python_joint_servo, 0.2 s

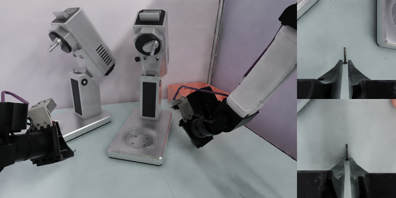R joints 19 97 33 23 20 -12, 365 -252 20, 77 -10 -63, 19 -90 38, 7. L joints -15 97 27 42 15 -13, 364 153 50, 75 -48 -45, -35 -88 33, 7. Camera -114 55 399, 89 -25 -38, -27 -96 2
right.servo_j([0.336, 1.701, 0.568, 0.396, 0.349, -0.206])
right.gripper.move(0.007)
left.servo_j([-0.267, 1.698, 0.476, 0.736, 0.257, -0.229])
left.gripper.move(0.007)

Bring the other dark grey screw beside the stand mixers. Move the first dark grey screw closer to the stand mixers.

right.servo_j([0.325, 1.711, 0.558, 0.421, 0.346, -0.209])
right.gripper.move(0.000)
left.servo_j([-0.261, 1.702, 0.450, 0.707, 0.313, -0.287])
left.gripper.move(0.000)
